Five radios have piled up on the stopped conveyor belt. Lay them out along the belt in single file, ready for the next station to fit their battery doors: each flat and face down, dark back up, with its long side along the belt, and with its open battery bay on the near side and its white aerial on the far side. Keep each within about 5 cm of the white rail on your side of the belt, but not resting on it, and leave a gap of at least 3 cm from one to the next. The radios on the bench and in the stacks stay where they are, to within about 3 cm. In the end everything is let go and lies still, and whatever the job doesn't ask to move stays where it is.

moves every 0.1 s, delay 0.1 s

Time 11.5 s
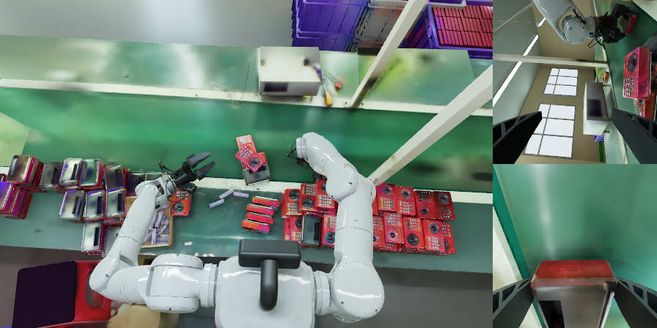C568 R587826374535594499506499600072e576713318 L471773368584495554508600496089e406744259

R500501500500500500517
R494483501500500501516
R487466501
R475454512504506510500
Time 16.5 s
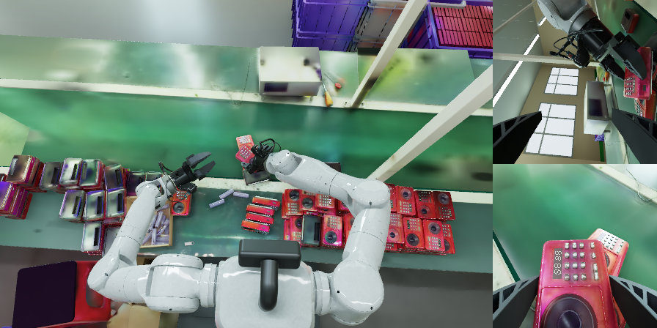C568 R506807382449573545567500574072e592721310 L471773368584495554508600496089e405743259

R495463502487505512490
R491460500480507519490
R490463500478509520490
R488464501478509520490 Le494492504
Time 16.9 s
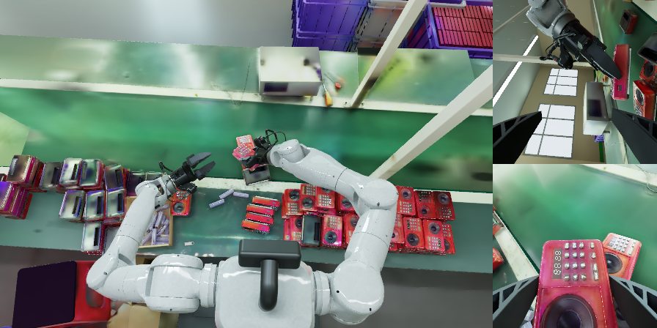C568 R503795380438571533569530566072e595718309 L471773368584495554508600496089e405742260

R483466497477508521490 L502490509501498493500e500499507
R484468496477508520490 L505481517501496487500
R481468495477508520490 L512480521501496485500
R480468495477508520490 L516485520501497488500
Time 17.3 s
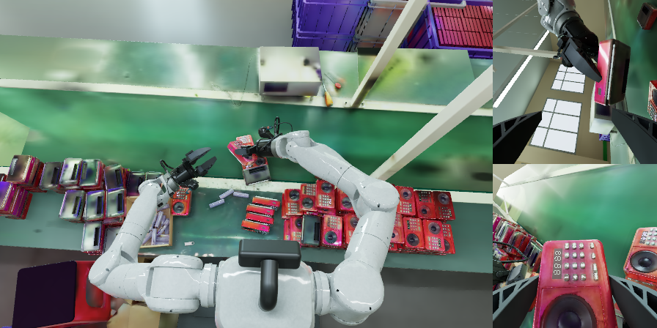C568 R496782378421558520560568541072e595720309 L472768372581486557519598497089e406743262

R480468495477507520490 L511492512501498493500
R481468495477507520490 L505497505
R482468495477508521490
R483468494477508521490 Le495494503
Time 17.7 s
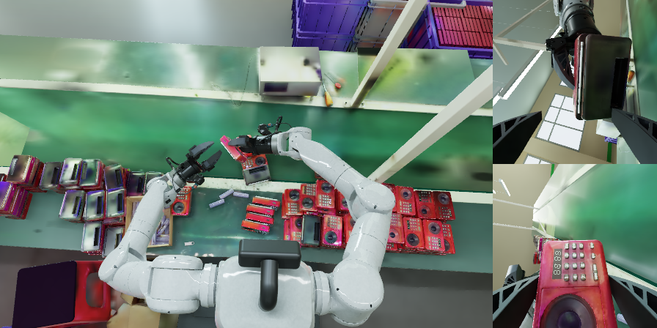C568 R488769376408537514538592509072e594724308 L475765376578479559527596498089e410747265

R490481496487504512490 Le494494503
R496493498497501503490
R499497500
R499496500
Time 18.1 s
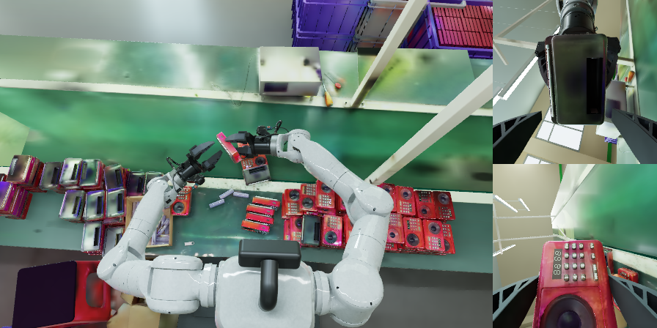C568 R485763375404526514525597492072e593727307 L476766376578479559527596498089e409746266

R500497501
R500497501
R500497501
R500498500
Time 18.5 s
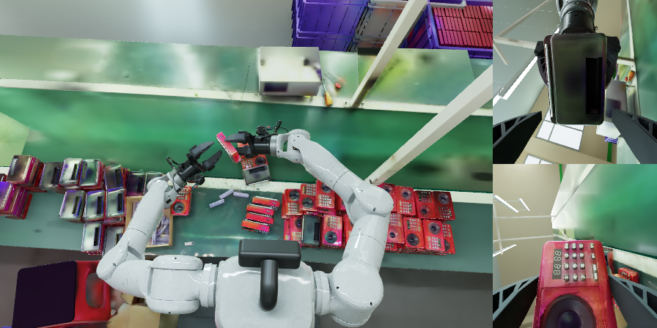C568 R484763375404526514525597492072e593727307 L476766376578479559528596498089e409746266

hold
hold
hold
L508496507
L517492514499501500500
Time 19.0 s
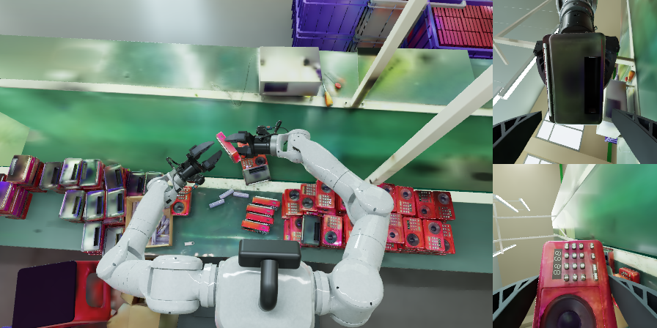C568 R484763375404525514524597492072e593727307 L476766377578479559527596498089e409746266

L520491514
L517492512
L509497506
L504498502
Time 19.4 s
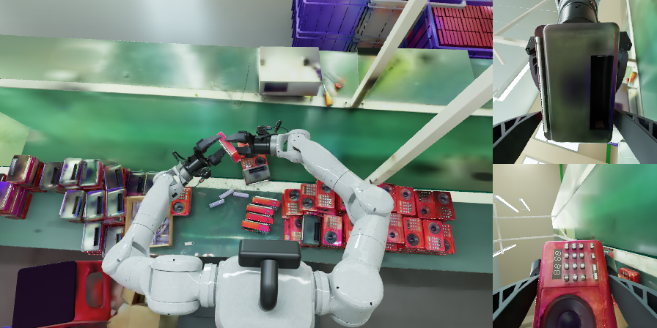C568 R484763375404525514524597492072e594727307 L482763381579479558527596497089e411747270

hold
hold
L501500500500501500460
L502500500500501500460
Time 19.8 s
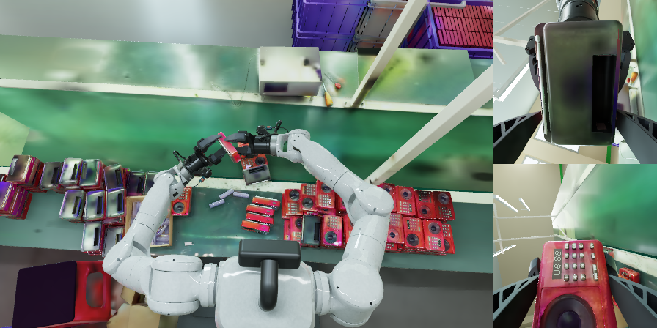C568 R484763375404525514524597492072e594727307 L482763382579479558527596497083e412748270

L501500500500500500460
L501499500500500500460
L501499500500500500460
L500499500500500500460
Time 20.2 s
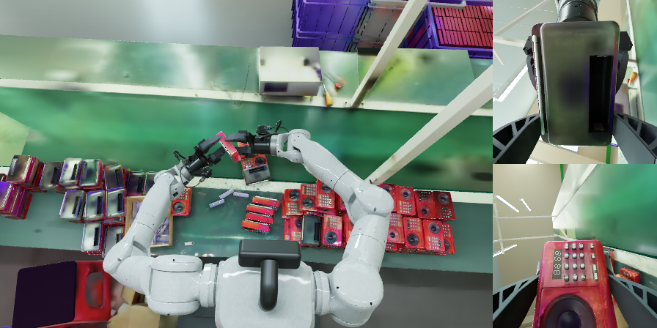C568 R484762375404525514524597493072e594727307 L483763382579480558527596497073e412748270

L500500499
R500501500500500500518
R500501500500500500518
R518495497501498499516
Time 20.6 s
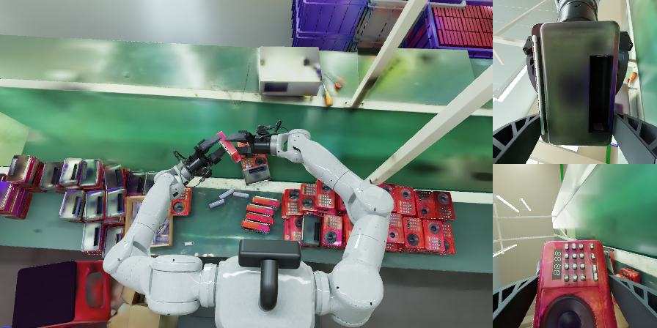C568 R485762375404525514524597493080e594726306 L483763382579480558527596497073e412747270

R535490493503497499500
R540489489514491496500 L494516501489496507490
R532491480523483492500 L489532501477492514490
R529499481526480491500 L487537497472492518490
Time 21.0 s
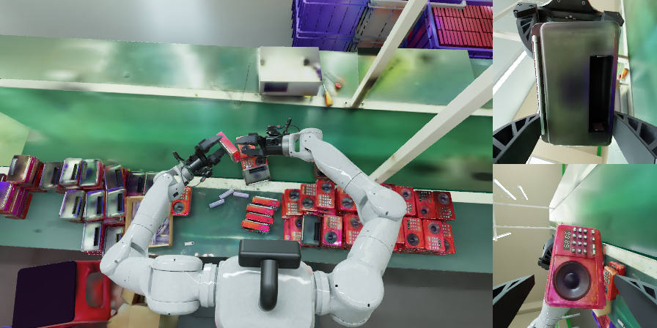C568 R496760370405529507530595508089e601723304 L481768383577492563521597487073e409745269

R531508485526480492500e510479501 L488537496472492518490
R531519488525480491500e506478504 L487535497473492517490
R530524491526480490500 L487535497473492517490
R527527493526480491500 L488533499473492517490
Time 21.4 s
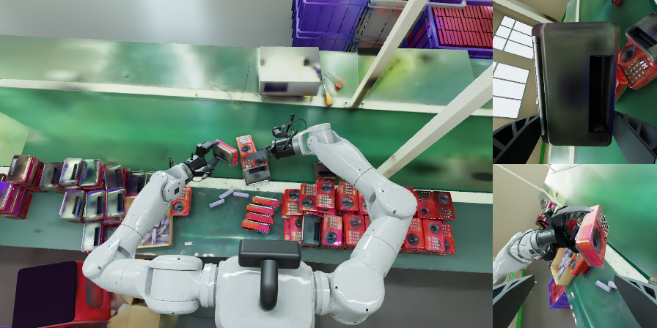C568 R507765363410543492533578553089e605716304 L475786382564539566499586450073e403738267

R526529495526480491500 L489530500473492516490
R523531497525480490500 L491529502474491516490
R521531498525480490500 L491530504474491516490
R518532500525479491500 L493530504474492516490
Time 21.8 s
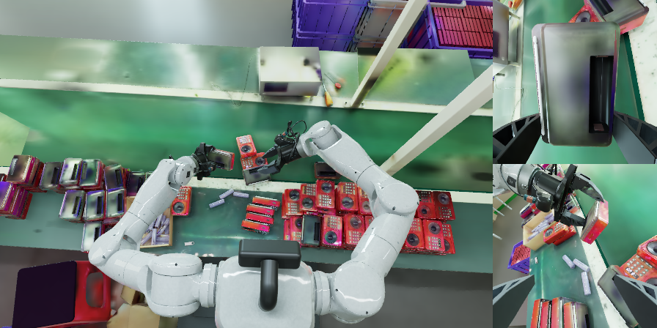C568 R517777361421560487522547586089e605712305 L468802379539578549488557419073e407738278

R517533501525479491500 L493529506474491516490
R514534504525480490500 L496529506474491516490
R511534506526480491500 L497530506474492516490
R506534507526479491500 L501525506480494512490
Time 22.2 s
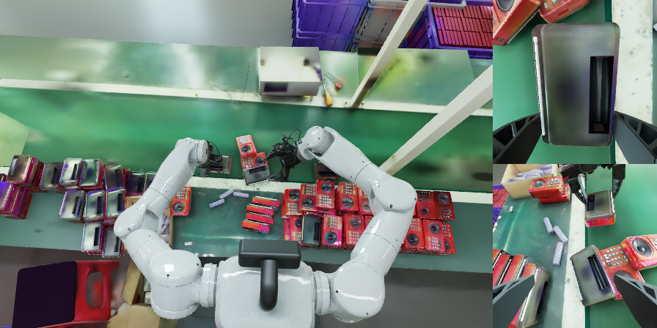C568 R524791362435575491498509600089e603710307 L463817378511598517490518402073e421740296

R505535509525479491500 L503519506487495509490
R497533510522481492500 L503515503494498504490
R493533511519484492500 L503512501
R494521504510491496500 L500506500
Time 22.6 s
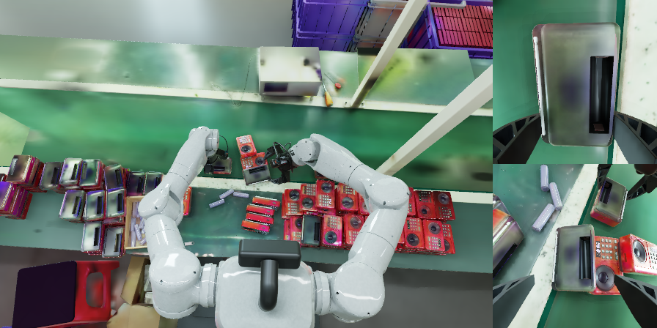C568 R526805368447585503469477592089e600711309 L463825380500600502494502400073e436738308

R498508499502498499500 L501503499
R502501500
hold
hold
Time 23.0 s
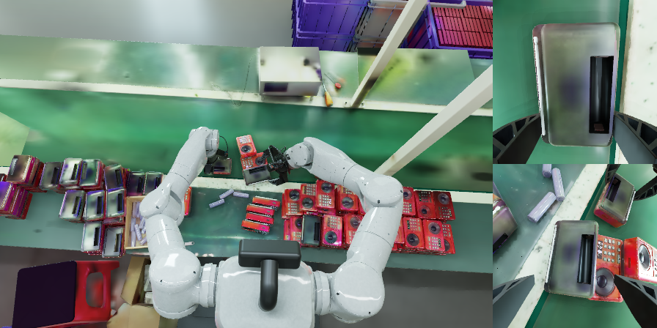C568 R524809368449586505464473589089e597712310 L463826380500600501494501400073e437738308

hold
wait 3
R502506501499500501500 L500500499500500500518
R504511502497499502500 L500500499500500500518
R502514501496500502500 L500483499500500501516
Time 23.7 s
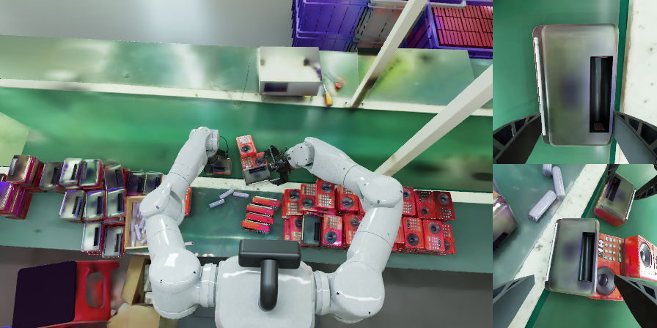C568 R525810368448585504464474590089e597713310 L464826380500600501494501400081e436738308

R499514502497500502500 L499466499
R494513500 L498455503
R492512500 L497453503e480477505
R490511499 L497470504e485479505
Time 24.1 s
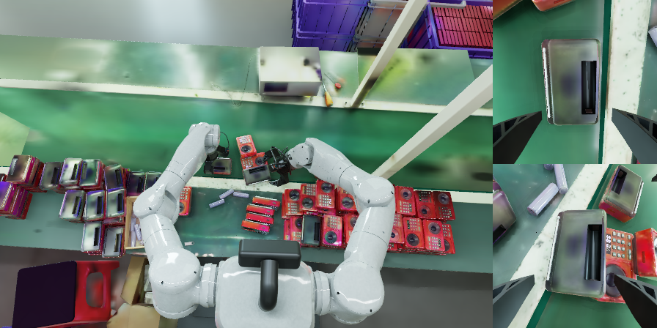C568 R525815369446584501465476590089e594717311 L465814379500600500494500400089e432735308

R491512500 L494488504
R495507500 L496498501
R497502500 L498499500
R499500500 L498499501
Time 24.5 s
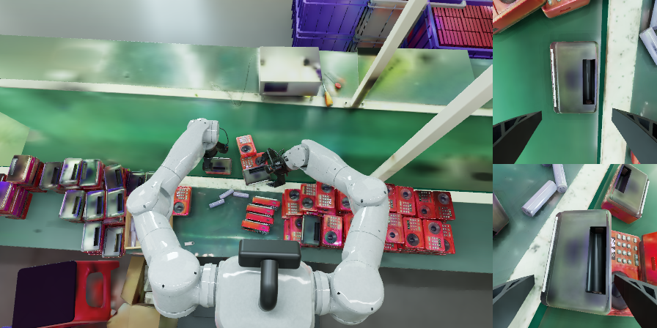C568 R523819368446584501465476590089e591719311 L464809379500600501494501400089e429731310

L498499501
L498499500
hold
hold
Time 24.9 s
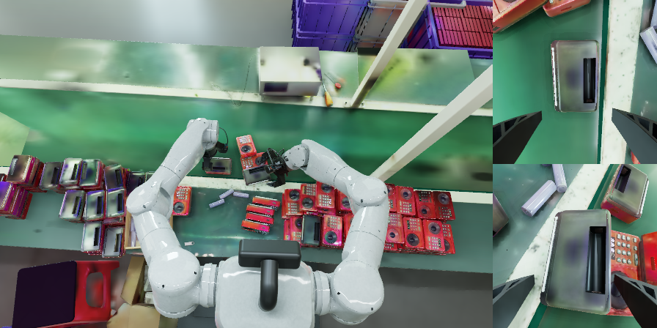C568 R523819369446584501465476590089e591720311 L464808380499600502494502400089e429731309

hold
hold
R499500500500500500460 L503492497510503491500
R500500500500500500460 L506483495520507483500
R500500500500500500460 L499481489523507481500
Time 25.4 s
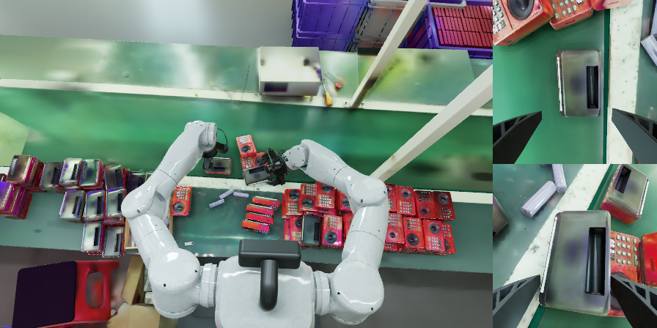C568 R522819369446584501464476590076e591719311 L466805380509599512491513401089e423732304

R500500500500500500460 L499483486523507481500
R500488500500505501460 L499484486523507481500
R500475501500509502490 L499485485522507481500
R500467503500520505490 L499486485522507481500
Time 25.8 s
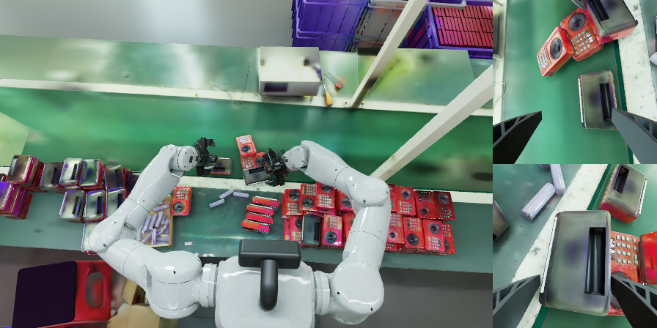C568 R522817368446584503469476592076e593719310 L469795378541581541490549413089e404732282

R500468505500529508490 L499486485522507482500
R502471500499531509490 L499487485521507482500
R502472500499532509490 L501487486521507481500
R502472500499532509490 L500487488522507481500
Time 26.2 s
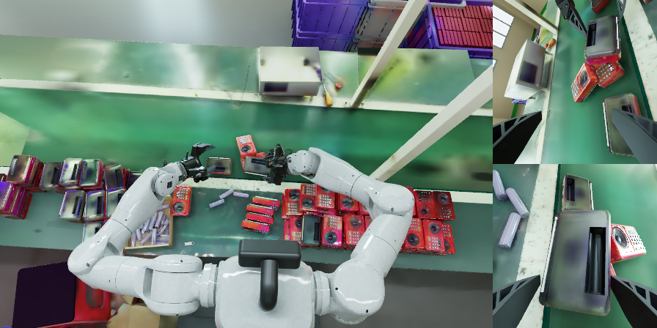C568 R523805370444579527511475596076e606716303 L471786374567547557500577436089e397728268

R502472500499532509490 L500487488522507481500
R504472501499532509490 L500495493512503489500
R504472501499531509490 L499503498502500497500
R507473503500532508490
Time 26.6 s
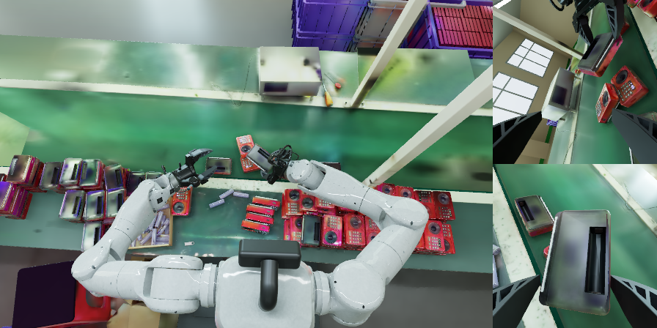C568 R525795371454573551557480580076e613720295 L471782371579519559513588454089e398732264

R508474504500532508490
R512479505499531509490
R515483507499531509490
R517496508500532509490
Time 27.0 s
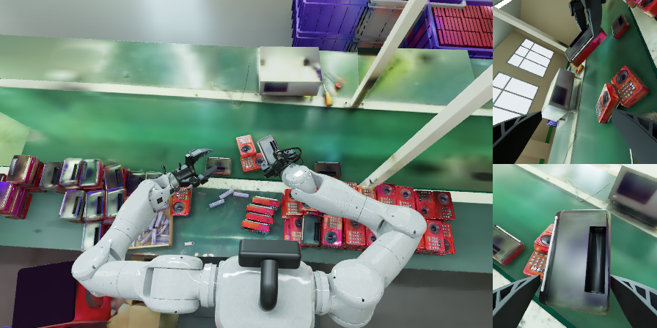C568 R531786373476569568589488544076e613727291 L471782371579519559513588454089e398732264

R516506508500532509490
R514517505498532508490e478520506
R511519506499532508490e473520508
R508523504499532508490
